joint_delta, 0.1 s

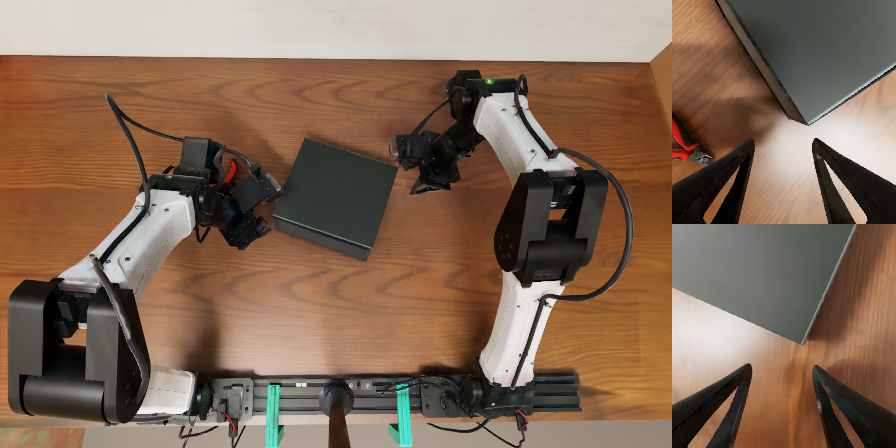R joints 2 131 107 -72 -24 -91, 415 -161 61, -13 40 -91, 99 9 -10, 59. L joints -6 96 57 -40 23 44, 323 154 63, 15 -40 -90, -82 -57 11, 57. Camera 64 27 790, 33 -4 -94, -2 -100 3

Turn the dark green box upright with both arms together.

R508514514484506512501 L498501483508488483501
